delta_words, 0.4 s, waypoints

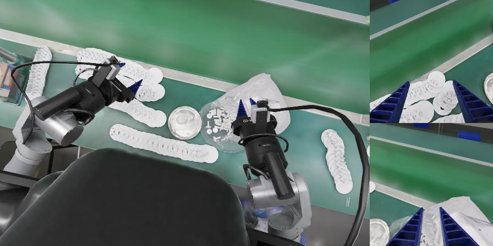R 191 655 158, -10 45 89, 99 -6 14, 28. L -169 677 257, 53 54 65, 72 11 -68, 75. Camera 859, 0 99 14, 100 0 0

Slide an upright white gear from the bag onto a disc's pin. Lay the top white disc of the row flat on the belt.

R left 34 down 33 near 41 tipnear 6 ccw 6 tipright 1 close 1 L right 18 down 21 near 42 tipnear 4 cw 10 tipleft 6 close 1
